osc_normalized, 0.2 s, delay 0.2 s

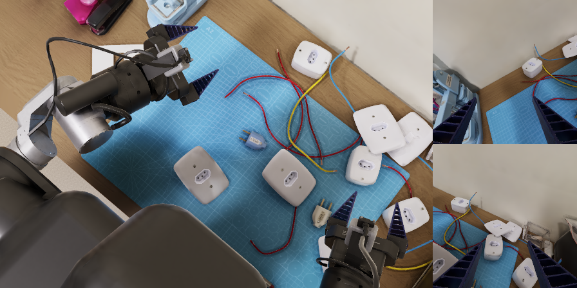R 379 -203 215, 91 25 -33, 35 -89 29, 71. L 403 221 214, 90 -25 -36, -37 -88 -30, 88. Camera 152 -17 1127, 14 11 -98, 64 -77 0

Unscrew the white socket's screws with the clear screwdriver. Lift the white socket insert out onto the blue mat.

[-0.150, 0.027, -0.071, -0.100, -0.115, 0.157, 0.08, -0.065, 0.009, -0.034, 0.118, -0.144, -0.150, -0.44]
